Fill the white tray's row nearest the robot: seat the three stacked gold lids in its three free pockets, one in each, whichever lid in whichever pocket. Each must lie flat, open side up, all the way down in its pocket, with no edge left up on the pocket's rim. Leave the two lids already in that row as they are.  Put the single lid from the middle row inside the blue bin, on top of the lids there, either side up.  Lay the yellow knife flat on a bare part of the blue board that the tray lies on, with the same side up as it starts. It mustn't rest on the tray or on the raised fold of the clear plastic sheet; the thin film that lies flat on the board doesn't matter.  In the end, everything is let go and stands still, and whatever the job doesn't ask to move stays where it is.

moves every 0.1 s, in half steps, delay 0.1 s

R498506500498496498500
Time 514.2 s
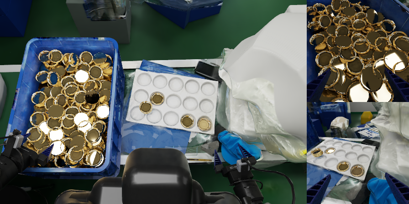C569 R576770307477527593597503523104e589708188 L393741308532560574592500461103e392698196

R496512498495490493500
R490528497489480487489
R486540495486472480489
R485550494482464476483
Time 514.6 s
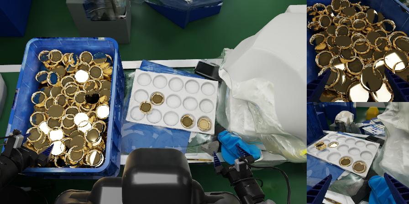C569 R574774307469534589594498533097e595705193 L393741308532560574592500461103e392698196

R483556494479460474489
R481558494479460472484
R481558492479460472489
R481558490479460474483
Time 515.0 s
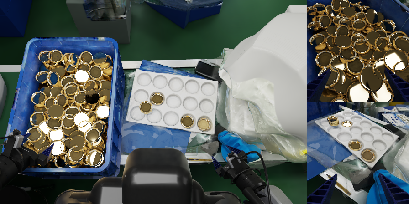C569 R570785305455553572580488559077e610697210 L393741308532560574592500461103e392698196

R483558492479458474488
R483556492479458472484
R485556492479458472489
R483556492479460472484
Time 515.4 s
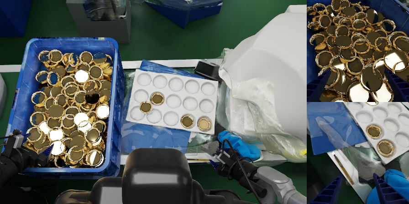C569 R565797304449571548556486581057e618689236 L393741308532560574592500461103e392698196

R493560491487458474488e490488636
R500546496483466472493e482478629
R511562495487456472489e478490634
R522550498483456472490e477480620
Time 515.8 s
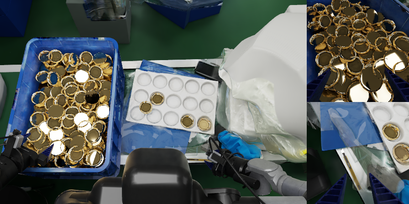C569 R559803302445575536544489589042e619690250 L393741308532560574592500461103e392698196

R532540497483462470494e477474604
R538528498485468468500e479468584
R542518504488480465500e484470559
R530532503484472458500e481496562
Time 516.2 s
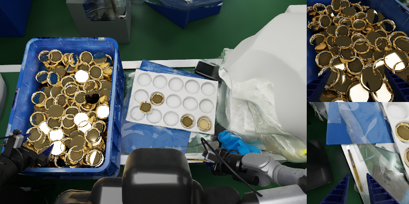C569 R559807301445580525532492594035e618690260 L393741308532560574592500461103e392698196

R508544499481464456491e481522566
R502560498479456452491e476546580
R515562512483458450492e476550574
R527556531493466451500e477550562
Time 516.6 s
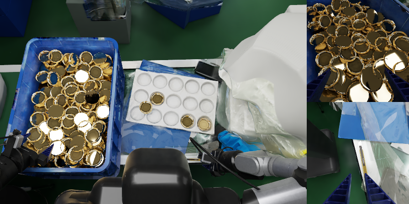C569 R556811296450586507515501599026e615691268 L393741308532560574592500461103e392698196

R526536541502482466500e484534541
R507512525503494488500
R504504504
hold
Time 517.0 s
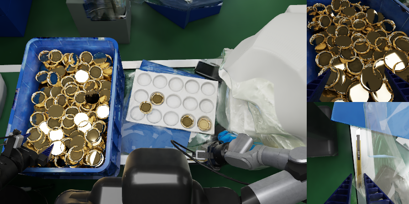C569 R559817300465594501503500600024e613696275 L393741308532560574592500461103e392698196

hold
hold
R502504500
R502508500
R502510500
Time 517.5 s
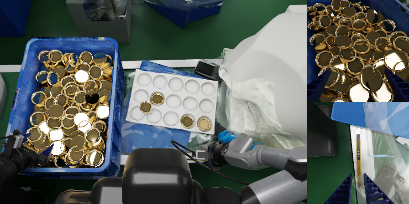C569 R560817300466594501503500600024e613697275 L393741308532560574592500461103e392698196

R502508502
R502508500e505516488
R502510500e505518488
R502510502
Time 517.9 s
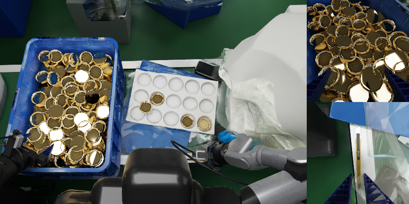C569 R560819301465594501503500600024e613699274 L393741308532560574592500461103e392698196

R502508502
R500508500
R500510502
R500510502
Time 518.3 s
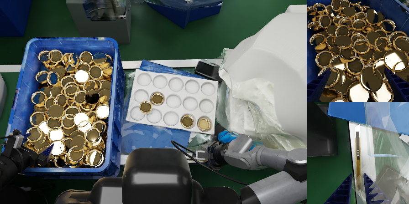C569 R560821301466594501503500600024e613700274 L393741308532560574592500461103e392698196

R502510500500502498500
R502510500
R500510498
R500508498
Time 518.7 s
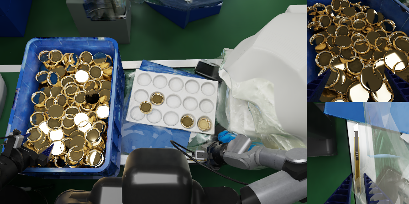C569 R560823301466594501504500600024e613702275 L393741308532560574592500461103e392698196

R500506498
R500504498
R500506498
R500506498
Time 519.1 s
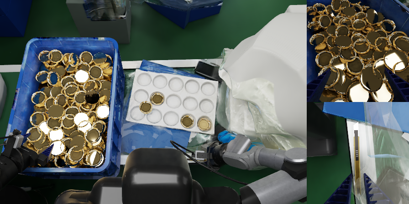C569 R560824301466594501504500600024e612703275 L393741308532560574592500461103e392698196

R502506498
R502506498
R500506498
R500500500
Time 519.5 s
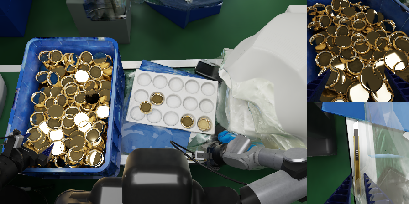C569 R560824301466594501504500600024e612703275 L393741308532560574592500461103e392698196

hold
R500498500
hold
R500498500500500500476
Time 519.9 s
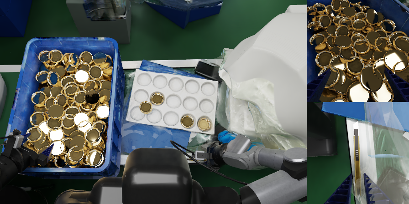C569 R560824301466594501504500600024e612703275 L393741308532560574592500461103e392698196

R502498500500500500476
R502498500500500500489
R502498500500500500491
R500500500500500500491
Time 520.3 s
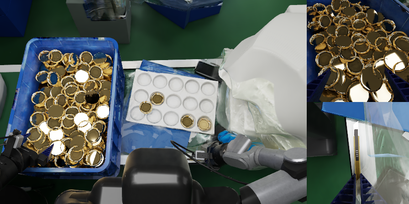C569 R560824301466594501504500600010e612703275 L393741308532560574592500461103e392698196

R500500500500500500491
R500488500
R498476500
R498452502
R493430505
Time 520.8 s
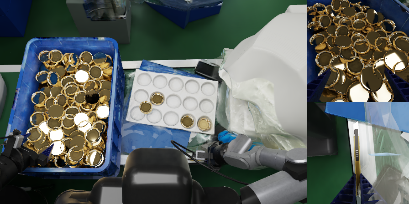C569 R561821301466594501504501600010e613700274 L393741308532560574592500461103e392698196

R472440519
R451458529
R423474542
R406484554
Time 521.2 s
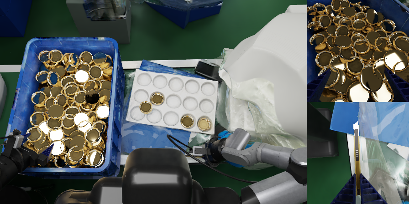C569 R554811304467594501505501600010e612697276 L393741308532560574592500461103e392698196

R393490559502502500491e459554562
R397494564504508500491e452558559
R395496559502510502491
R399498560502510500491
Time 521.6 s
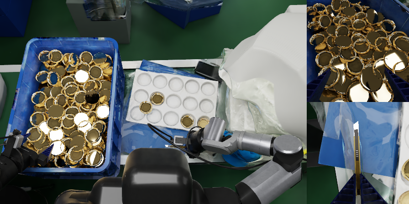C569 R534809315467594502509501600010e603706288 L393741308532560574592500461103e392698196

R397496564502510500491
R397498562502510500491
R412508555502510500491e428544539
R427518547502510500491e435546525
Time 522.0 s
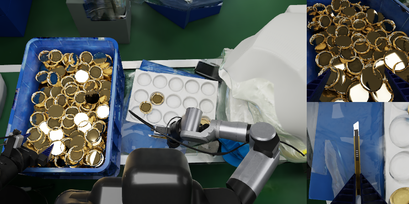C569 R513809326467594505516500599010e589713300 L393741308532560574592500461103e392698196

R459544528500508500491
R480560514
R498558504
R498544500
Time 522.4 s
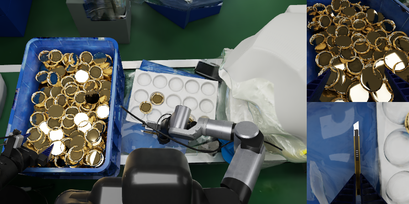C569 R505817332467594507519499598010e579721303 L393741308532560574592500461103e392698196

R500526500
R500516498
R500508500
R498506498
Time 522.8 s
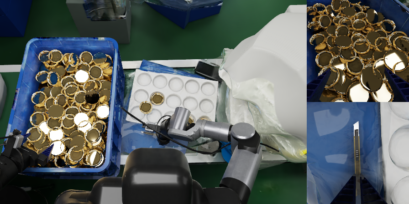C569 R505822332467594507519499598010e578724302 L393741308532560574592500461103e392698196

R498504498500500502514
R498504498498500502511
R500502500498500500508
hold
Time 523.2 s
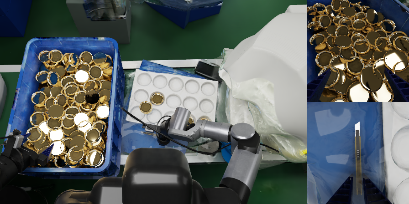C569 R505823331467594506519500598020e578725302 L393741308532560574592500461103e392698196

hold
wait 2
R500488500
R500478500
R500452502
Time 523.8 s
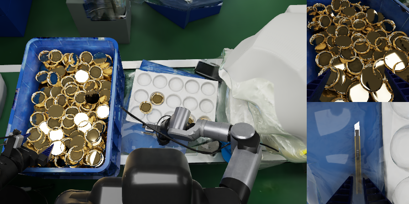C569 R505822331467594506519500598020e578724302 L393741308532560574592500461103e392698196

R500432502
R494432517504504502500
R491446527504510504500
R485468551503524506500
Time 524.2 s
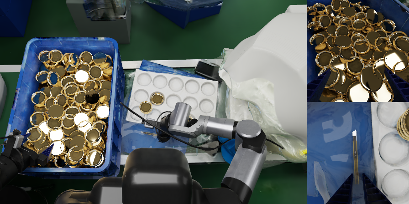C569 R504810333467594508522499598020e580719304 L393741308532560574592500461103e392698196

R481482570505534511500
R475492588509540513500e478526500
R474496596509544513500e470532501
R472500594507546513500
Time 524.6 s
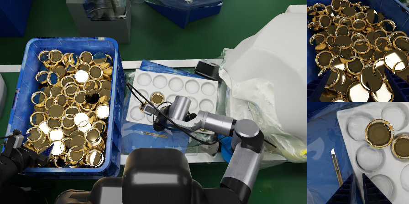C569 R500806349463591521545497589020e577720305 L393741308532560574592500461103e392698196

R474498598507546513500
R477498586505540513500
R482496577505534511500
R488498553505524507500
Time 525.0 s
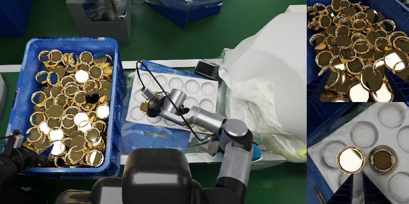C569 R495806367464586536570499571020e568724306 L393741308532560574592500461103e392698196

R492498533504514504500
R496498516502506502500
R497498506
hold
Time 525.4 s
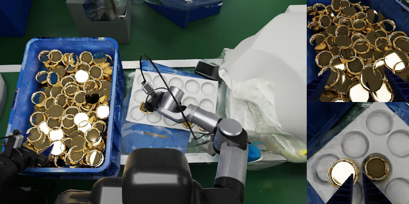C569 R494806373466585541577500564020e564725307 L393741308532560574592500461103e392698196

hold
hold
R498512498
R498524498
R502534496
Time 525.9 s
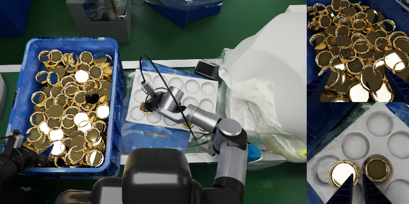C569 R493806373465584541576500564020e564725306 L393741308532560574592500461103e392698196

R504534496
R504524496
R504514496
R502508498
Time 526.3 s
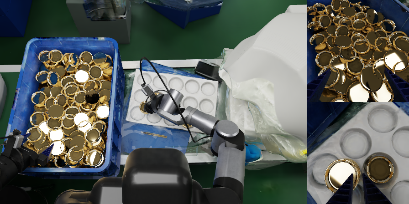C569 R493811373465584541577500564020e563728306 L393741308532560574592500461103e392698196

R502508498
R504506498498500498480
R504504498498500498480
R502502498498500500492
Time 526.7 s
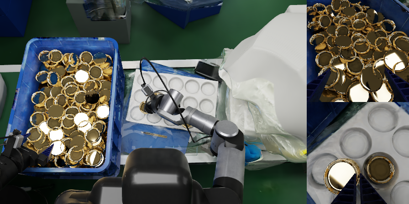C569 R493812372466585541577500564006e562728306 L393741308532560574592500461103e392698196

hold
R504502500
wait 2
R506492499
R508482497
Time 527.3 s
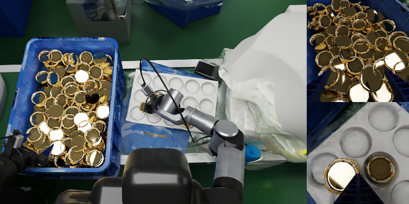C569 R493812372466585540577500564003e563728305 L393741308532560574592500461103e392698196

R534484485
R555488478
R590504463
R602508452
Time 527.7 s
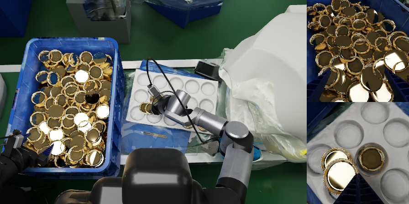C569 R503810369466585540577500564003e572726303 L393741308532560574592500461103e392698196

R599520454
R587528457e572512445
R558524468e547514459
R536514482
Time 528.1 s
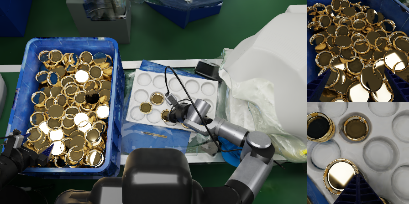C569 R523814361466585540577500564003e588726295 L393741308532560574592500461103e392698196

R509500495
R504500498
R496498500
hold
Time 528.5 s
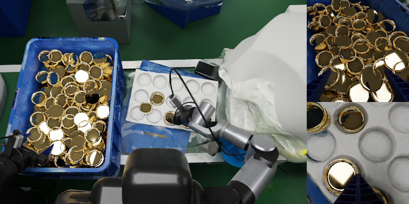C569 R526815359466585540577500564003e591727292 L393741308532560574592500461103e392698196

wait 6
R498506502
R498514502
R498520502
R502522498
R502522498
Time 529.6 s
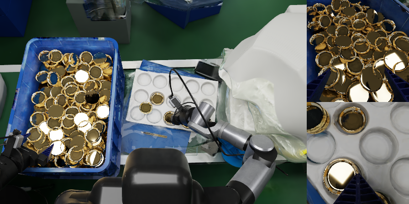C569 R525817360465585540577501564003e590728292 L393741308532560574592500461103e392698196

R502520498
R500512498
R502508498
R500506498500500498514
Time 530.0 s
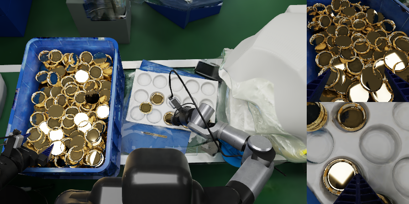C569 R525820360465585540577501564003e590729292 L393741308532560574592500461103e392698196

R500504496500500498507
R498504496
R500504496
R500504498
